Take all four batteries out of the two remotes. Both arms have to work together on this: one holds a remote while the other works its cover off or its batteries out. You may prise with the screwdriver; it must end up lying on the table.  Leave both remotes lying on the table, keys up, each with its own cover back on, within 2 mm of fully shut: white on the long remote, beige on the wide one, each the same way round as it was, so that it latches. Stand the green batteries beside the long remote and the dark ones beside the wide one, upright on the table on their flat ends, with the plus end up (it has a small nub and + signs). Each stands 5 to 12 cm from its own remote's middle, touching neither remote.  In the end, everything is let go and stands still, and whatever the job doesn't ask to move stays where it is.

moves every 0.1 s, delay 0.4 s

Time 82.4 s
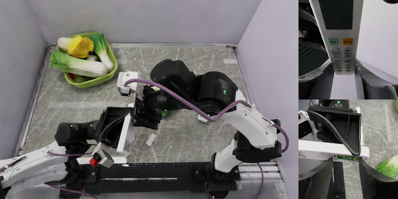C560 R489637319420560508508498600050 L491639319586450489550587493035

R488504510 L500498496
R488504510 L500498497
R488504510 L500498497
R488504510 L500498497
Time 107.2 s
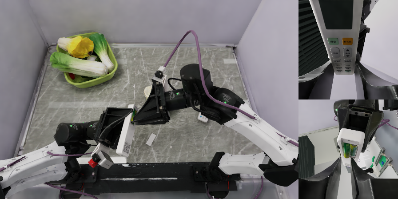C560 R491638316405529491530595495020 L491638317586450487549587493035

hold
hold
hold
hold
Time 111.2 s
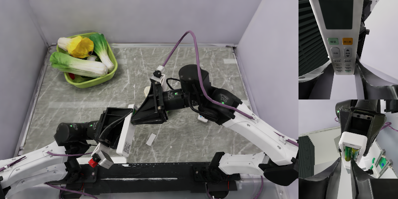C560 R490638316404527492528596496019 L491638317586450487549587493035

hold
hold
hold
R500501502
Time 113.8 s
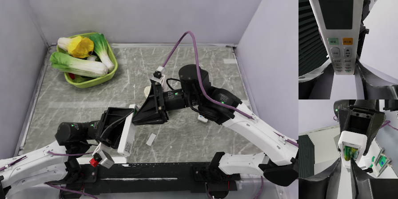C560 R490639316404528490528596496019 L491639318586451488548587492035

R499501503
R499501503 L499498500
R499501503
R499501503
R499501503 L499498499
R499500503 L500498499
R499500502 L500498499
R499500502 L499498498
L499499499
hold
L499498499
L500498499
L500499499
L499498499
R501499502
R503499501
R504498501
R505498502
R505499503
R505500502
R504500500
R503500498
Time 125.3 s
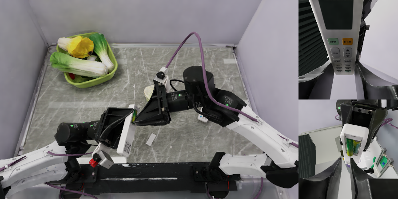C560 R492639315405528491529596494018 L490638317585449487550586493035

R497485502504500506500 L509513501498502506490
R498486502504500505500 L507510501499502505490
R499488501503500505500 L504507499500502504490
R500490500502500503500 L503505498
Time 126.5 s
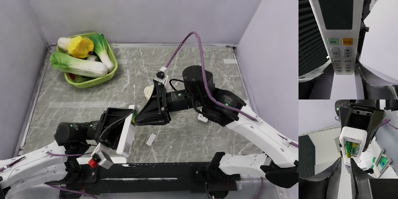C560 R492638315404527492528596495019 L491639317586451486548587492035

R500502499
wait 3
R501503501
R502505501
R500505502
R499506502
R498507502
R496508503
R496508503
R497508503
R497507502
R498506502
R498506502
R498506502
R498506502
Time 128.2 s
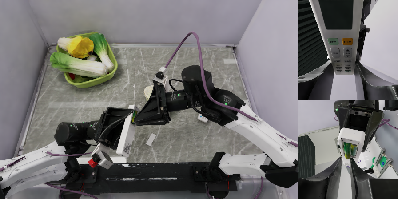C560 R491639316404528492528596495019 L491638317586451486548587493035

R499504501
hold
hold
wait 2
R499500500
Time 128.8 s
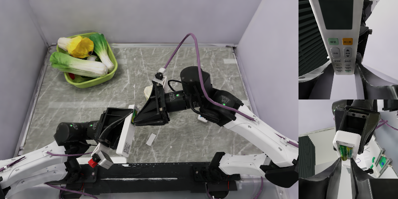C560 R491640316404528492528596495019 L491638317586451486548587493035

R498499500
R497500501
R495501502
R495501502500500500481
R496501502500500500481
R496501502500500499488
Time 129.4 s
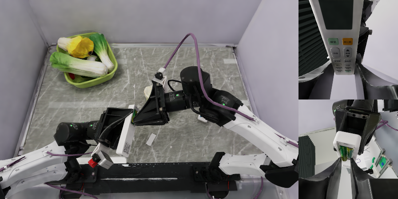C560 R491640316404528492528596495019 L491638317586451486548587493035

R497503502499501499492
R497503502499501499492
R497503502499501498492
R497503502
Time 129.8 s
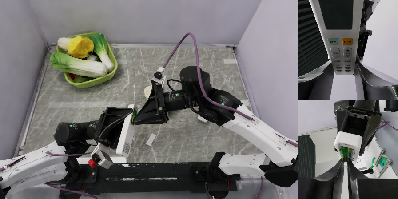C560 R490640316404526491527596496009 L491638317586451486549587493035

R497503502
R498503503
R498502503
R499502502
R499502502
R500502501 L501502499
R499504502 L501502499
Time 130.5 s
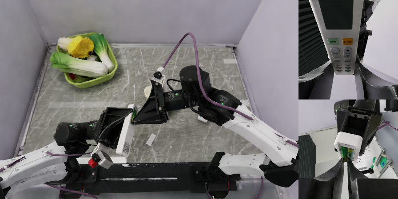C560 R490639316404526491527596495009 L491638317586450487549587493035

R500503501 L501502499
R500503502 L501501498
R500503501 L501501498
R500503501
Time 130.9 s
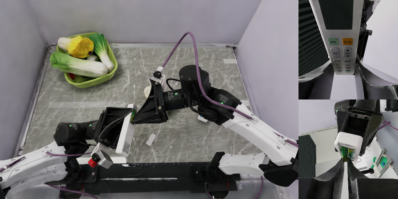C560 R490639317404526491527596495009 L490638317586450487549587493035

R500503501
R501502501500501499504
R502502500
R503501500499498500500
R503501500498495500500
R504500500496493500500
R505498498495490501500
R506495496495487502500
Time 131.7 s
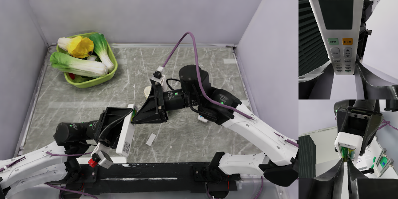C560 R490639317404527491527596495009 L490638317586450487549587493035

R506496496494486503500 L498498499
R506495496494485503500 L498497498
R506495496494485503500 L498497498
R506493495494484504500 L499497498
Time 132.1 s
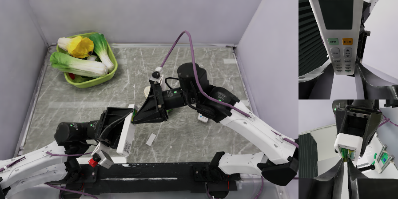C560 R490640317405527485529595492009 L491639318587451488548587492035

R506492495494484504500 L499498498
R508492494496488504500 L499498498
R509491494499492504500 L498497498
R510490493501495504500 L498498498
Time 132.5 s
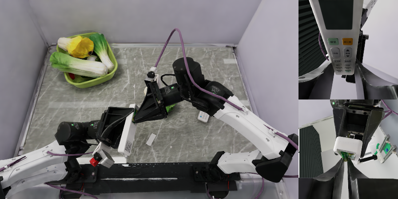C560 R490641317407526472530595488009 L491639318587452488547588492035

R511489493501496504500 L498497498
R512488493501497504500 L498497499
R513487492501497503500 L498497499
R515486492501497503500 L498497500
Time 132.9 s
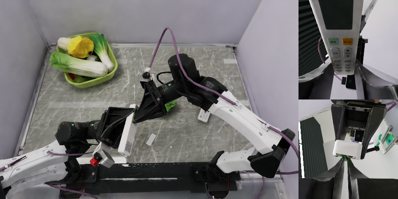C560 R490641317410523463531594485009 L492639318587452488547588492035

R517485491501497504500 L498497499
R518483490501497504500 L497497501
R520482489502497504500 L497497501
R520482489502497504500 L497497501
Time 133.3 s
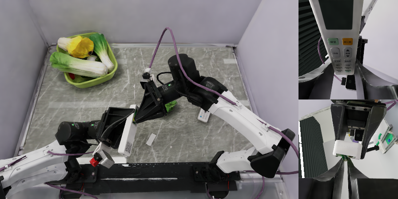C560 R491641317411524462531594485009 L492640318587453487547588492035

R521481488502497505500 L498497499
R521481488502498505500 L498497499
R518482488502497505500
R516483489502497506500 L503506504498499502490
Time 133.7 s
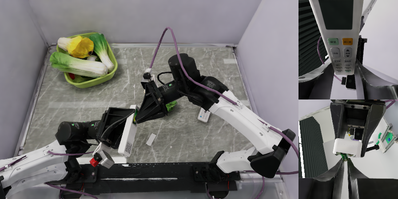C560 R492641317411524462532594485009 L492640318587453487547588492035

R514483488503496506500 L506509506497499503490
R513481487503496507500 L507511507496499505490
R513481487503496507500 L507510506496499504490
R512481487504496507500 L505509505496499504490
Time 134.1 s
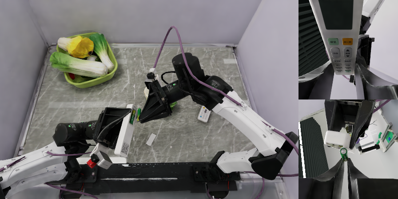C560 R494640317411525463533593484009 L490636316584448485551586495035

R512482488504496507500 L505509505496499504490
R509485490503496506500 L504507504497500503490
R505490493501496504500 L503505502
R501495497501497503500 L502503501
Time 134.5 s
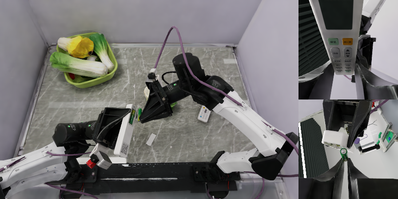C560 R495640317410526463533593483009 L490636316584449485551586495035

R499498500
R498499501
R498500502
R498501502
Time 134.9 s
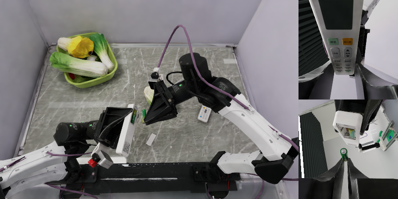C560 R498636313410522461529595486009 L490638317586450487549587493035

R498502502
R498502502
R498502502
R499502502
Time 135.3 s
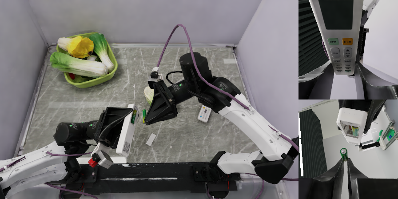C560 R498635313411521460528595488009 L491638318586450487549587493035

R499502501
hold
hold
hold
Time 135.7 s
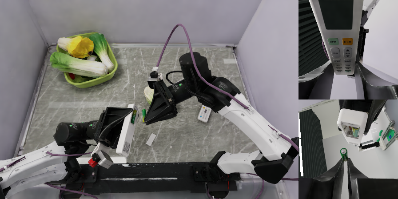C560 R497635314411521460528595488009 L491638318586450487549587493035

R507497505
R515494510
R515494529506504500500
R512498544511506500500
R503506557519511499500
R496514564525514498500
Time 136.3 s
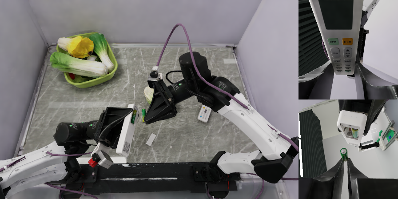C560 R498635315410521461527595488009 L491638318586450487549587493035

R495517567530517497500
R495514573534520496500
R499511581536523495500
R501508587538524495500
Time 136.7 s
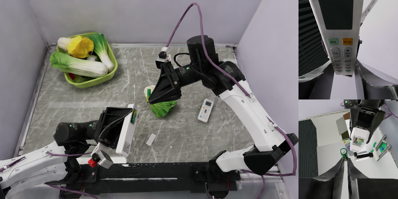C560 R500632331406523474524597499009 L490638317586450487549587493035

R507505590539525494500
R511502592539526493500
R510503593538524491500
R507504593537523490500
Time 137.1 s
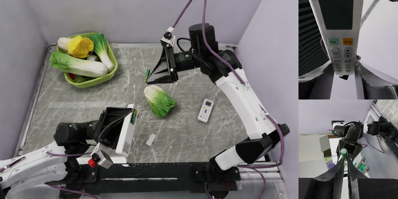C560 R499635352404529498528593523009 L490638317586450487549587493035

R487518582532516489500
R471531571527511489500
R455542556523506489500
R444545543521502490500
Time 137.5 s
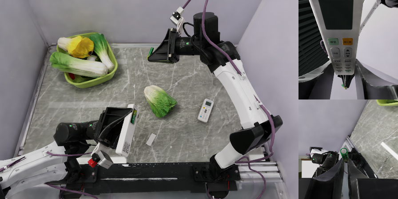C560 R501637377409530529541579545009 L490638317586450487549587493035

R439545531520500491500
R440546527519499492500
R441549522519500492500
R441553519518500492500
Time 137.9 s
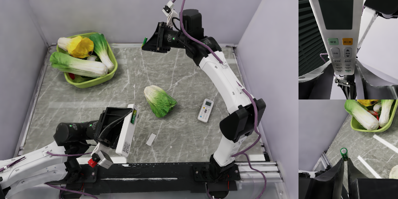C560 R493649398416532544554563557009 L490638317586450487549587493035

R441556512517500492500
R442557507517500492500
R444559501517500493500
R446560497517500493500
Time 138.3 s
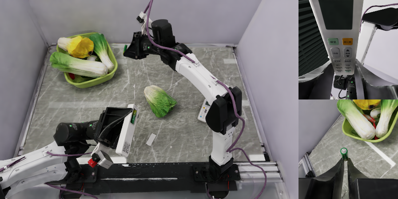C560 R474665404417534544555549568009 L490638317586450487549587493035

R448562492517500493500
R449562489517500493500
R452563483517500493500
R455563480517501493500
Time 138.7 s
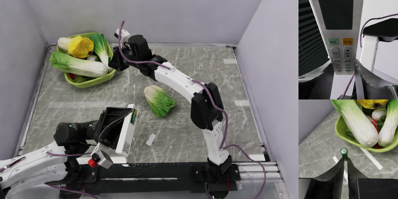C560 R456683404417535544555534576009 L490638317586450487549587493035

R461561478516501494500
R466559477515501495500
R477554484512502497500
R486550490510503498500
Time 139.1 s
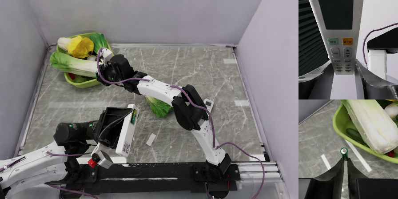C560 R440703398418536545553519582009 L490638317586450487549587493035

R495542498507504500500
R500535502505504501500
R501521501504504502500
R500510500503503502500
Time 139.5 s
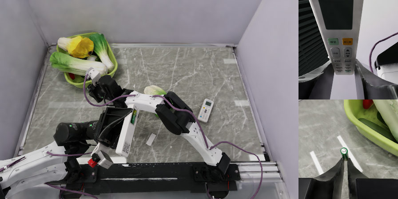C560 R429723390419536545551506586009 L490638317586450487549587493035

R500503500502503502500
R500500499502503502500
R501503498501503501500
R501504498
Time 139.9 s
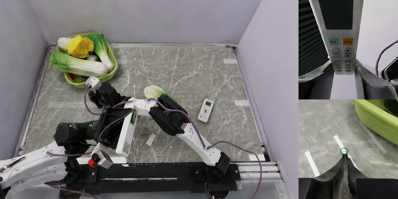C560 R429733390419536547551503586009 L490638317586450487549587493035

R501505497
R500503497
R499502496
R499502497
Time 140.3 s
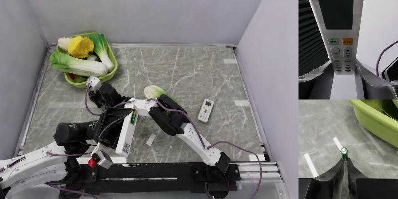C560 R429732390419533549552502585009 L490638317586450487549587493035

hold
hold
hold
hold
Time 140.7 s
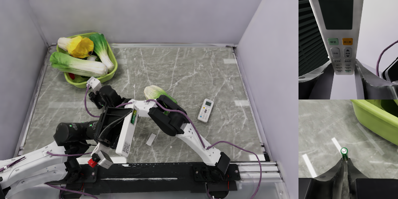C560 R429733390420533550554501584009 L490638317586450487549587493035

R501503500
R502505500498500501500
R502508500497499501500
R502509500496499501500
R501508501497499501500
R501507501
R501506502
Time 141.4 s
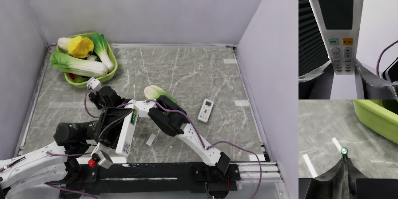C560 R429734389420533550554502584009 L490638317586450487549587493035

R501506502
R501504502
R501504502
R501502502
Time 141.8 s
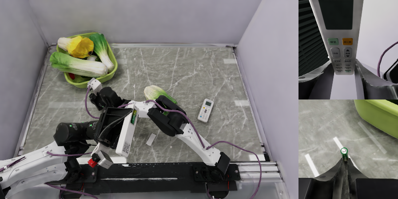C560 R429736389420534550554504584009 L490638317586450487549587493035

R501502502
R501502502
R502502502
R501502502
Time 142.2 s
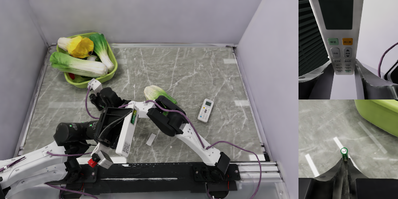C560 R429737389420534550554505584009 L490638317586450487549587493035

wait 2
R500502500
R501502501
R501503501
R501502501
R501502501
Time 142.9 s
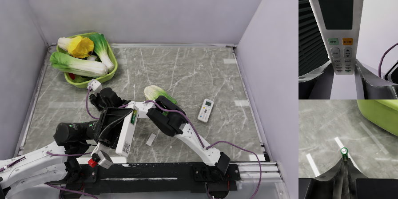C560 R429737388419534549553505585009 L490638317586450487549587493035

R502502501
R502502501
R502502501
R502502501
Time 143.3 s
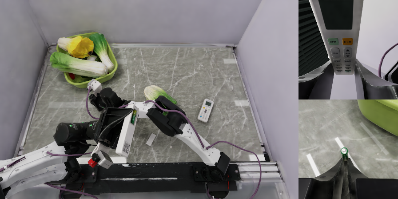C560 R429737388419533548553505585009 L490638317586450487549587493035

R501502501
R502502501
R501502501
R501502501
R501502501
R501502501
R501503501
R501504501
R501504501
R501504500
R501504500
R501504500
R501504499
R501504499
R501504499
R501504499
R501504499
R501503499
R501503499
R501503499
R501503499
R501502499
R501502499
R501502499499500499514
R501502499499500499507
R501502499500500499505
R501502500
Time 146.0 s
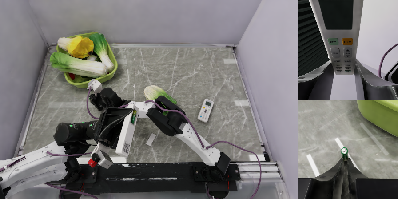C560 R429737389419533548553505585009 L490638317586450487549587493035

R501502499
R500502499
R500502499
R500502499499500499516
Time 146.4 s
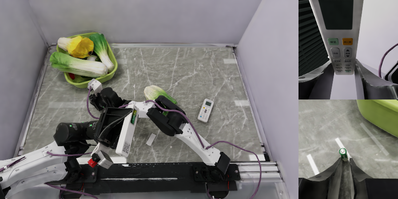C560 R429737389419533548552506585016 L490638317586450487549587493035

R501502499499500499516
R501502499499500499512
R501502499
R501502499
R501502500
